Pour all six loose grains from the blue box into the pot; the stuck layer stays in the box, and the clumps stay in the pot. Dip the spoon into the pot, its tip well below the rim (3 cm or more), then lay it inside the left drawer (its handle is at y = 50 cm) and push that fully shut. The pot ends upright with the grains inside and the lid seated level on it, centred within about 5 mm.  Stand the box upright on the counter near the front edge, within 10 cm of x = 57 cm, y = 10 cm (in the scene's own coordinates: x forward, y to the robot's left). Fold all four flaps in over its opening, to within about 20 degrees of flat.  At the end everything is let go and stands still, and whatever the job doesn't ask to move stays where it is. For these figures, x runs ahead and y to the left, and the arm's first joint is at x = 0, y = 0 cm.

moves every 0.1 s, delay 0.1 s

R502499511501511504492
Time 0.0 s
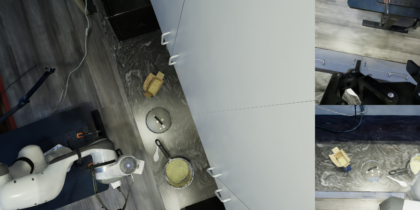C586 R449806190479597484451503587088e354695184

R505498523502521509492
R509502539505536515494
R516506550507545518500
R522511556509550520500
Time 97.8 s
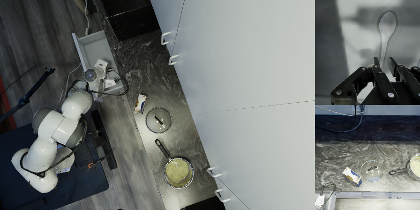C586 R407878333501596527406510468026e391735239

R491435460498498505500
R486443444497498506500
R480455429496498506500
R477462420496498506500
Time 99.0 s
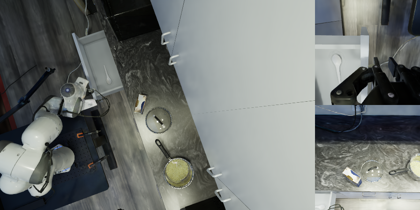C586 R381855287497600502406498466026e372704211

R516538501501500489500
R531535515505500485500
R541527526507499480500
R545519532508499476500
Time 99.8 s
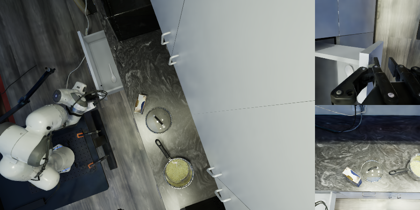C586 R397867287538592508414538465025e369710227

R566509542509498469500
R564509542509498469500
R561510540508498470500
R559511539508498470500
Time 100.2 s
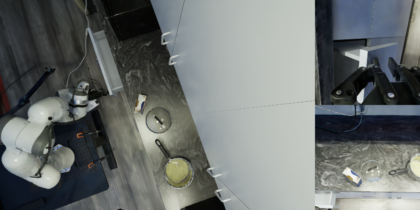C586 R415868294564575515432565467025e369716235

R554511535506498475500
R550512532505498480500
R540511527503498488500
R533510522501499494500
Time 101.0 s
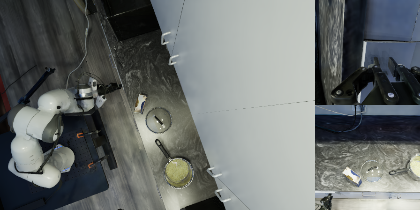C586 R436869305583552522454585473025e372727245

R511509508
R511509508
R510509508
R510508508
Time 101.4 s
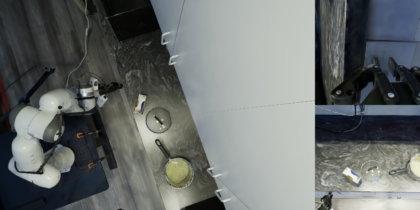C586 R438869305583551522455585473025e372728246

R508508507
R507508507498499501500
R506508507497498501500
R505508506497498501500
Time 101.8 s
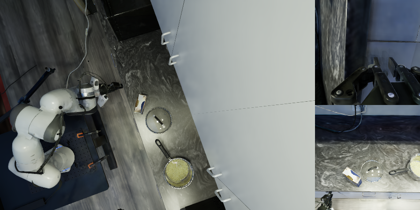C586 R439869306583551522455585474025e373728246

R505509506497499501500
R505509506497499501500
R505508505
R504507503
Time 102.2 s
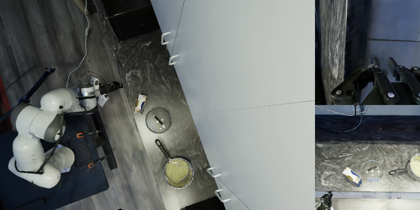C586 R440870307583551522455585472025e373729246

R503505501
R503502500
R504500500
R504499499
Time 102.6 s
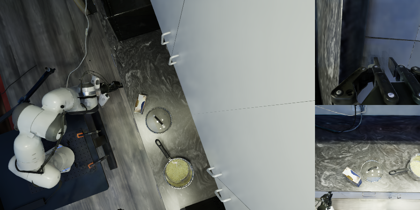C586 R440872307582553522454584471025e374730247

R504498499
R504498499
R504498499
R504498499
R504498499
R504498499
R504498499
R496496497500501500523
R488494494500501500523
R475487489500502499520
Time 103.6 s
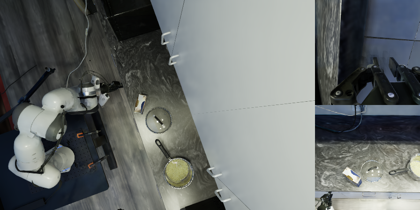C586 R439872307582553522454584470033e374730247

R464479484501503499511
R463459472501512501500
R465441460501521503500
R479427454501529505500
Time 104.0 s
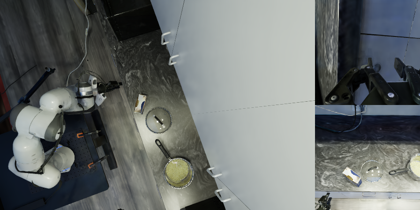C586 R434870306582554518451583474049e372727245

R490422451501533506500
R502424448502536507500
R509430446503539508500
R515434445504542509500
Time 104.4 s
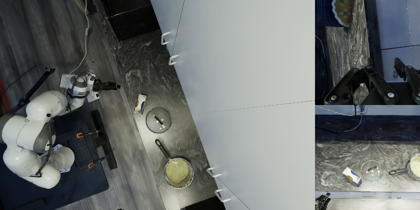C586 R436849298580559492441580495049e368716235

R517436447505544510500
R521437450508547512500
R522439452510549513500
R524443453513550513500
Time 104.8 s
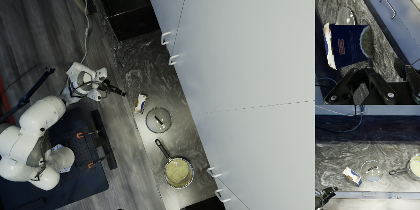C586 R447830285564568463439573530049e368708224

R525447455515550513500
R526453457517549512500
R526457460518549511500
R526465464520549509500
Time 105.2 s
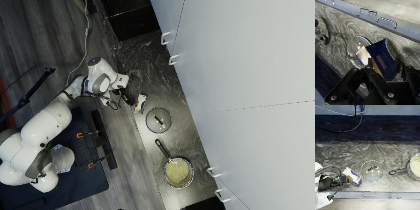C586 R461812272534581452458559569049e372706217

R526471467521549508500
R527483471522551506500
R529494475522551504500
R531510479521552502500
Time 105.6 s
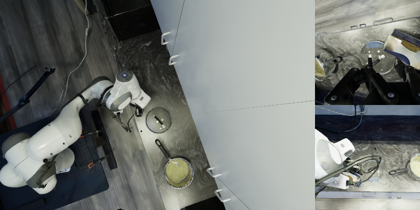C586 R476801259509593464495537593049e379707212

R534521483521552501500
R537534487522552498500
R540543489522552496500
R530546494518543497500
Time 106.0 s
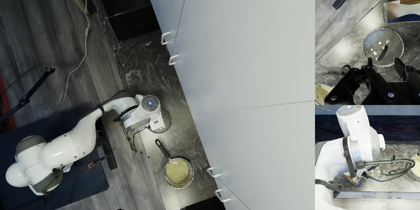C586 R492805248499599485543514589049e387710208

R519547499514535498500
R502535508508522500500
R489523514505513502500
R481512516503508503500
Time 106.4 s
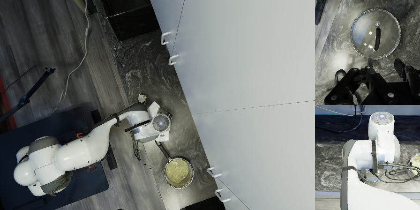C586 R504816243503600498569500573049e393714206

R478506516502505504500
R477505515502504504500
R477505515502504504500
R478505512501503504500
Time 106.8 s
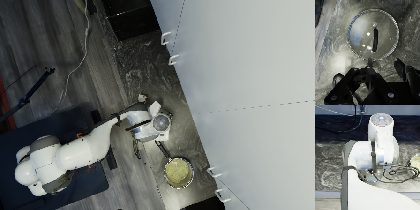C586 R504817245503600499571499570049e394715207

R481503506501502503500
R487500500
R492497497
R496496496
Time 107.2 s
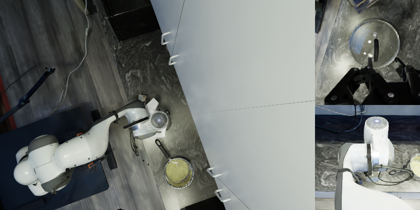C586 R500819248500600500573500569049e393714208

R499497497
R501499497
R502501498
R502502499
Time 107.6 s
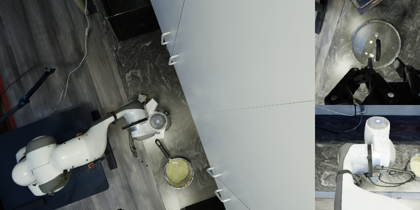C586 R498818247500600500573500568049e391713207

R502502500
R502501501
R502501501
R502501501
R502501501
R502501501
R502501501
R503515502
R503529502
R504540502
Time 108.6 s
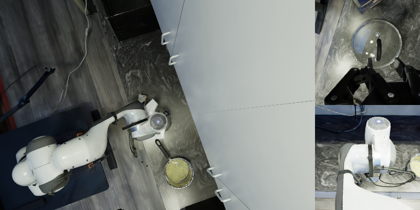C586 R498819247499600500573501568049e392713207

R505545503
R504540503
R504532503
R504524502
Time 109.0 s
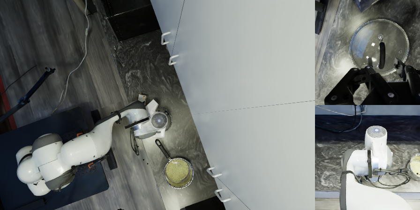C586 R499831247498600499573502568049e396717209

R503520502
R503513502
R502508502
R502504503
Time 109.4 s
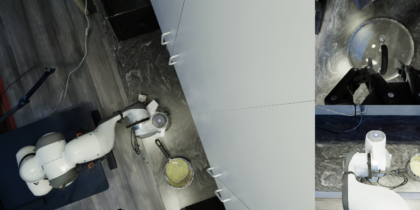C586 R499836247498600499573502568049e398719210

R502502503
R502501503
R502502502
R502502501
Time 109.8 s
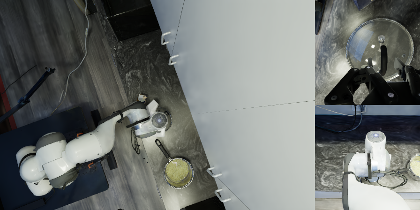C586 R499837247499600499573501568049e398719210

hold
hold
hold
hold
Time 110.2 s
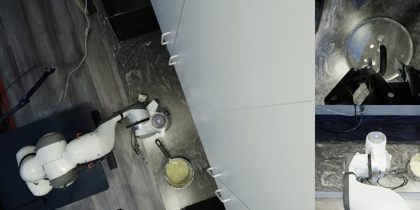C586 R500837247500600500573500569049e398719209

hold
R499499500500500500460
R499499500500500500460
R499499500500500500460
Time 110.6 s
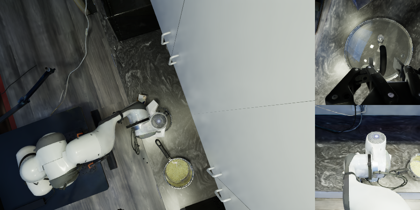C586 R499837247500600500573500569041e398719209

R500499500500500500465
R500499500500500500474
R500499500500500500484
R500499500500500500487
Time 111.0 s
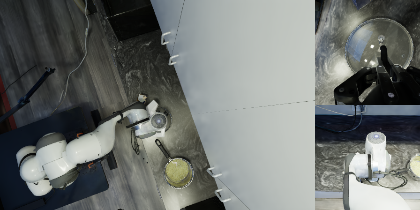C586 R499837247500600500573500569013e398719209

R500499500500500500487
R500499500500500500487
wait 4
R500494500
R500490500
R500475500
R500461500
R505440498501501500490
R511424496502501500490
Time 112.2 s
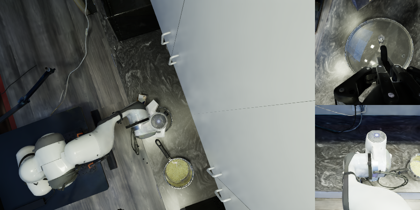C586 R500833247501600501573499569013e397718209

R520416493504502499490
R527415491505503498490
R533417485506503498490
R536420481506503498490
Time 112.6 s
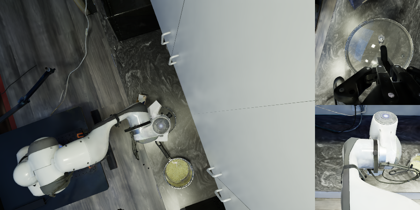C586 R505811246503600505574494567013e393713205

R536428466505502498490
R535434453503501498490
R529448436
R524460426498500499490
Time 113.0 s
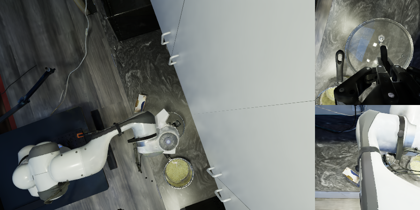C586 R515791235507599510575489565013e393712200

R521475419496499500490
R518487416495499501490
R519502417495498502490
R522514418494498503490
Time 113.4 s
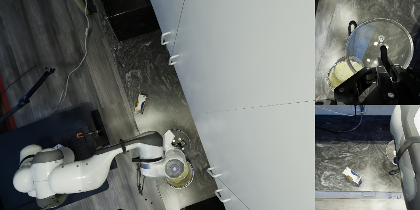C586 R520784210507599508574489566013e395713193

R527529422494498504490
R530540426493499505490
R533548430494499505490
R534551432494499505490
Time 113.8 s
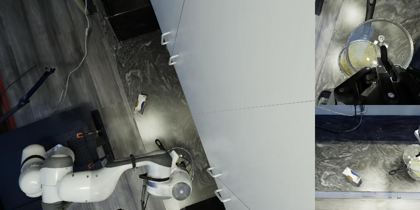C586 R525792186504600505574493567013e401718187

R531543444494499504490
R528533454495499503490
R521517473496499502490
R515503486496499501490
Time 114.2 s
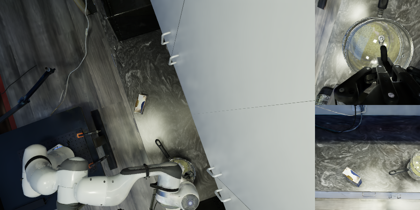C586 R531807170501600503573498568013e411729183

R510495495497499501490
R507492499497499501490
R505493499497500501490
R504495498497500501490
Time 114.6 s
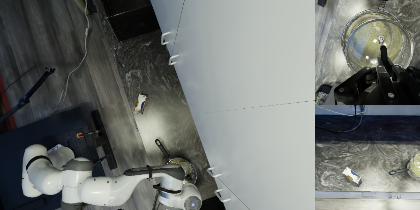C586 R533808168500600503573498569013e413733182

R505496497497500500490
R505496497497500500490
R504496497497501500490
R502497497
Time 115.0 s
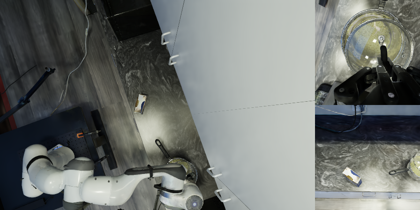C586 R534808168499600502572499569013e414734182

R501498498
hold
hold
hold
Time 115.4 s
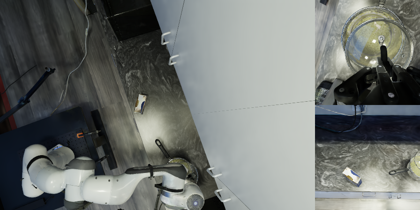C586 R534807167500600500573501569013e415735182

hold
hold
hold
hold
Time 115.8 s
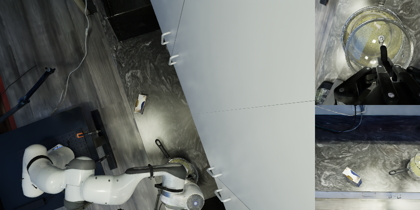C586 R534807167499600500573501568013e415735182

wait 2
R490502504
R483504507
R478507509
R477509509
R480510506
R484511503
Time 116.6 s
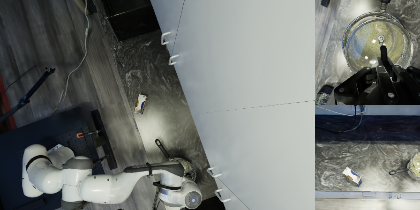C586 R531810169498600500573501568013e413732183

R488508501
R491504500
R494500500
R495497501
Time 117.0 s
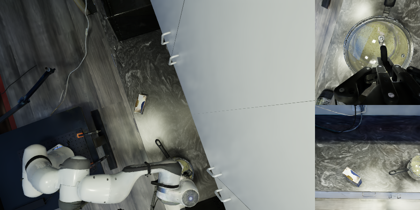C586 R529813170498600500573502568013e411730184

R496496501
R496496501
R495498501
R495500500
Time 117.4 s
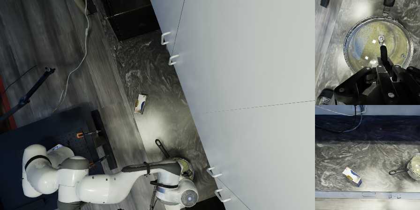C586 R529812170499600500573501568013e411729184

R496502500
R498502500
R500502500
hold
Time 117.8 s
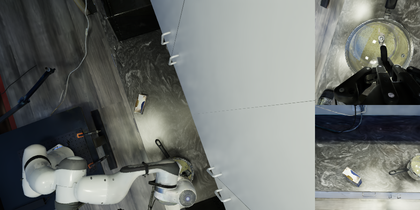C586 R527812170499600500573501568013e409727184

hold
R502500500
R502500500
R502500499
R502500500
R502500500
R502500500
R502500500
R502500499
R503500499
R503500499
R503500499
R502500499
R502501499
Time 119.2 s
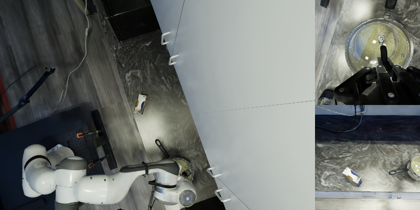C586 R528812170500600500573500568013e409727184

R501502499
R501502499
hold
hold
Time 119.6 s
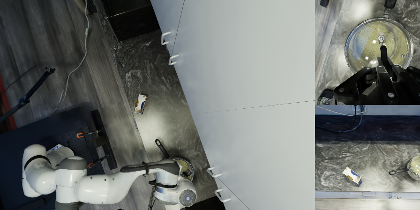C586 R528812170500600500573500568013e409727184

hold
hold
hold
R498499501
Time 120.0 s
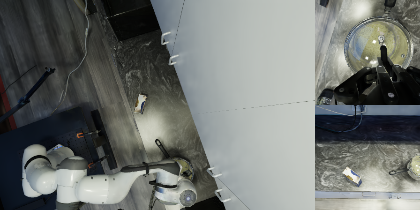C586 R528813170500600500573500568013e410727184

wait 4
R499502501
R499505501
R499508501
R499510501
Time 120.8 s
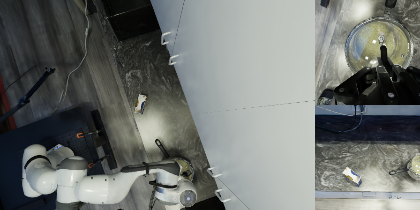C586 R528813170499600500573501568013e410728184

R499512501
R499512501
R500510501
R500507501
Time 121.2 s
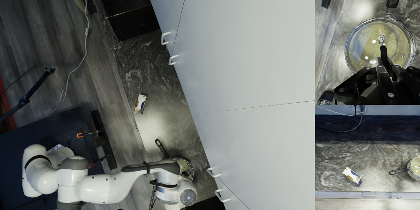C586 R528815170498600500573502568013e410728184

R500505501
R500504501
R500504501
R500504501
R500504501
R499503502
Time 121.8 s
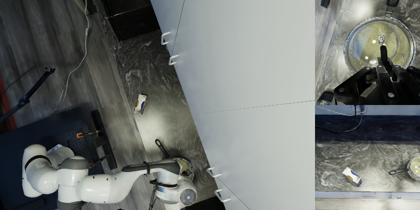C586 R528816169499600500573501568013e411729184

R498501502
R497501502
R497500501
R497500501
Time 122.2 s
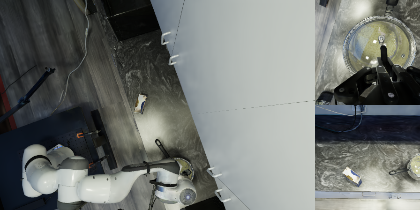C586 R528816170500600499573501568013e410728184

R497500501
R498500501
R498500501
hold
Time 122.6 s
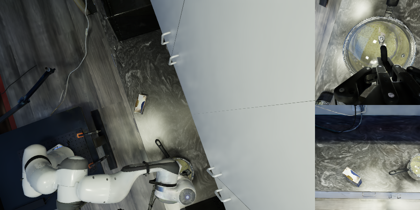C586 R528816170500600500573500568013e410728184

hold
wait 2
R499500501500500500537
R499500501500500500537
R499500500500500500536
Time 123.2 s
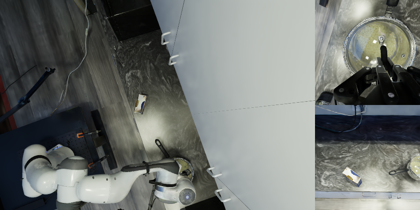C586 R528817170500600500573500568019e410728184

R500500499500500500527
R501500498500500500518
R502500498500500500508
R502500498
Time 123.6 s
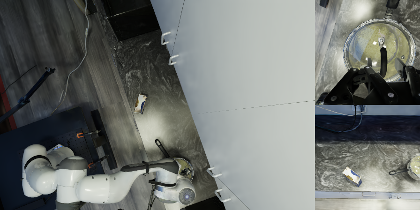C586 R527816170499600500573500568051e410727184

R502500498
R502500498
R502500498
R502500499
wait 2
R502491500
R502481500
R501469500
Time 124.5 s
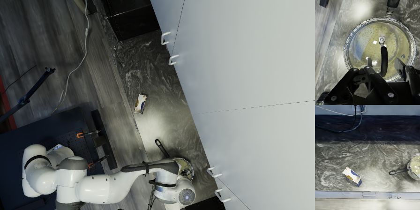C586 R528816170500600500573500568050e410727184

R500459500
R487449502
R476442504499501501500
R457449508498501502500
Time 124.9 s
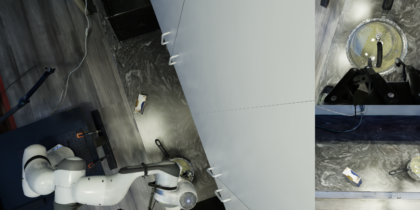C586 R527805170500600501573499569050e407725184

R441458511497502503500
R426472515496503504500
R415481517496504504500
R408488518497504504500
